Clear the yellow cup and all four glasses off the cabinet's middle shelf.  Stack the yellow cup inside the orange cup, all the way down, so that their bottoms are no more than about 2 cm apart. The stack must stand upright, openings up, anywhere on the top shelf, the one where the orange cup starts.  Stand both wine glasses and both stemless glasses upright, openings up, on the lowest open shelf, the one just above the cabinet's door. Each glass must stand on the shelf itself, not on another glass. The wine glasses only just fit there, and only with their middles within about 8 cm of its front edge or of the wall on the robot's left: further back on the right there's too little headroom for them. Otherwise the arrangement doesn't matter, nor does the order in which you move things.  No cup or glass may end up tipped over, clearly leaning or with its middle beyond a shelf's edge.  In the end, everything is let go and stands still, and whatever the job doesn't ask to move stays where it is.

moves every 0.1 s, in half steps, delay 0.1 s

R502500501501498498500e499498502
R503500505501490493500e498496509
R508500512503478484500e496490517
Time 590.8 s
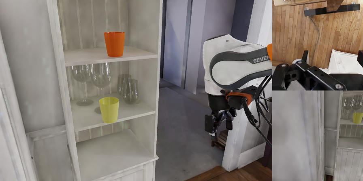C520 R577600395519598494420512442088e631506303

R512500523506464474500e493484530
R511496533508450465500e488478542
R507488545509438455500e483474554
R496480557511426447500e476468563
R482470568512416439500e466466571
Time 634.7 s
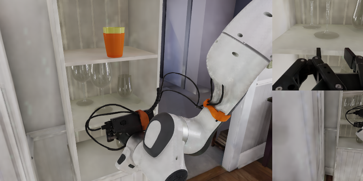C520 R477585410450506586586499550048e590497341

R484406550
R485434552499506502500
R486456548499506502500
R485464542
R486470535
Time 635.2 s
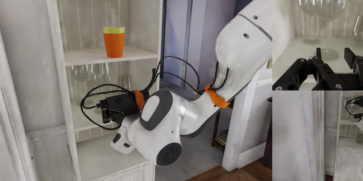C520 R474576416451506587587500549048e595496340

R486476532
R486482532
R486486532
R485488534
R485488534
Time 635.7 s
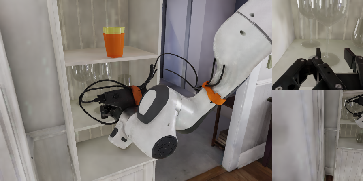C520 R473575419452506587587500548048e594496341

R487486528
R489486525
R492484519
R493484518
R494484516
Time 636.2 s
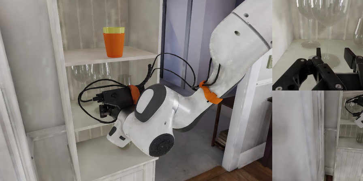C520 R472575421452506587588500548048e592496342

R494484516
R496488515
R497492510
R499498504
hold
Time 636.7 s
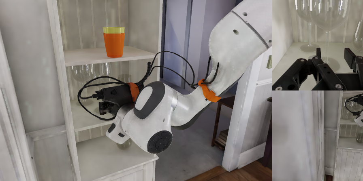C520 R471573423452505588588500548048e592497342

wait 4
R494500508
R489500519
R476500545
R466502563
R464504564
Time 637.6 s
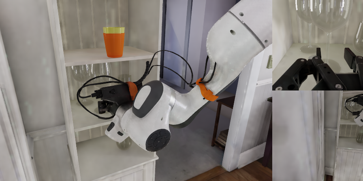C520 R469573427452505588588499548048e590497344

R464506561
R468508551
R470506542
R473504535
R478504529
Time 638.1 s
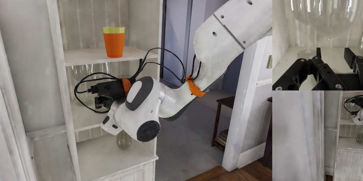C520 R464573437452505588588499548048e584499348

R483502520
R487502518
R489502517
R489500517
R489500519
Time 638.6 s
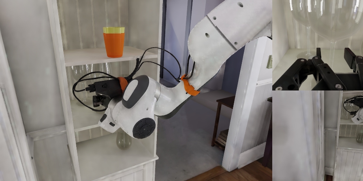C520 R462573439452505588588499548048e582500350

R490502515
R494502510
R495502506
R496502502
hold
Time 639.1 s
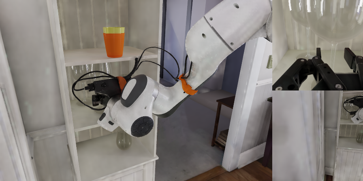C520 R461574441452505588588499548048e581501351

hold
hold
R499500502499500502460
R499500502499500502460
R500496500499500502460
R500494500499500502466
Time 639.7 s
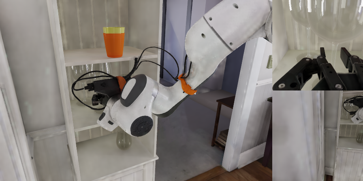C520 R461574441452505588588499548025e581501351

R504494495499500502475
R507496488500500500485
R516496474500500500492
R525496458500500500492
R537496437500500500492
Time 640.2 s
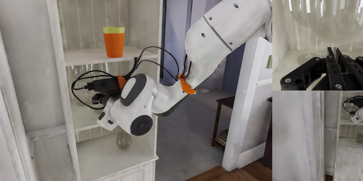C520 R461573441452506587588500548008e582500350

R550496419
R561496408
R571496406
R577496405500506503492
R581496406500508503492
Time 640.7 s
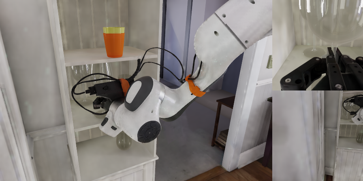C520 R465573427449506586586499551008e588498345

R583496408502508501492
R584496406502508501492
R587496406502508501492
R590496406503508500492
R586506413503508500492
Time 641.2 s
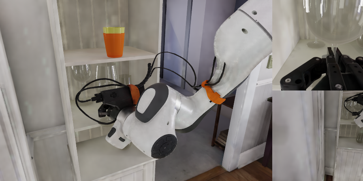C520 R472573412449507586586501551008e596496339

R585516420504508498492
R574542442504508498492
R562568463504508498492
R552574481504508501492
R539580494505508504492
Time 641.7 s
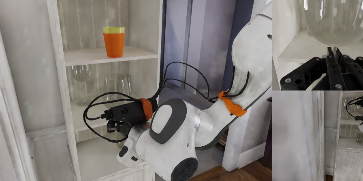C520 R481583402449508586586499551008e598496336

R525582498506508505492
R516584500506506505492
R508562499508502506492
R506562500508502506492
R506562500508500506492
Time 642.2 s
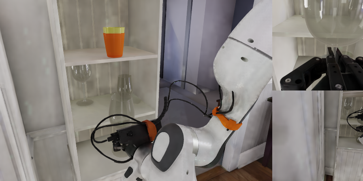C520 R484600402452510587588500548008e587498340

R503570500509500505492
R501552498509500505492
R498558499509502505492
R498562499508502506492
R498570499508500506492
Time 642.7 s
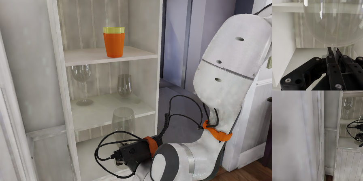C520 R486616402452509587588499548008e572504346

R498556499508500506492
R496560505508500506492
R494558510508500506492
R491554514509500505492
R488542524509500505492
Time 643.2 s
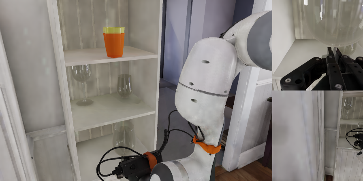C520 R486629403452510587587500548008e562511350

R486524530509502505492
R483510533508502506492
R487494525508500506492
R490490521508500506492
R493490518508500506492
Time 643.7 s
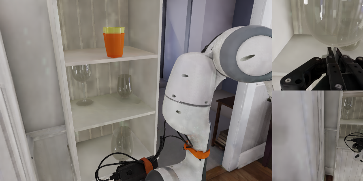C520 R483636408452509587588499548008e555517354

R496490517506500505492
R497490516506500505492
R500494513506500505492
R501498508506500505492
R503500505506502505492
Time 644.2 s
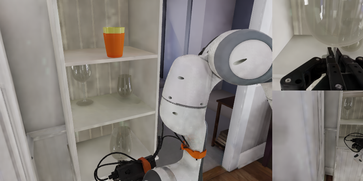C520 R481637410452508587587500548008e553518355

R505500504506502502492
R506500502
R507500501
R508500499
R508500499
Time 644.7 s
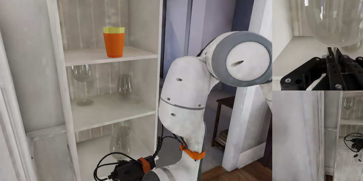C520 R481637410452507587588500548008e553519355

R508500499
R507500498
R505500497
R504500498
R504500498
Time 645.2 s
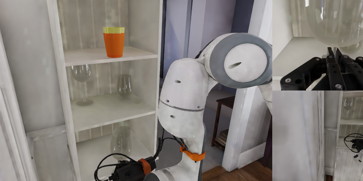C520 R482637410452505588588499548008e552520355

R504500498
R504500498
R504500498
R504500498
R504500498
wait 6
R499500504
R498502509497500500492
R490502521493500496492
R486504532488500495492
R479504547484500491492
R473506561478500489492
R468506567480498486492
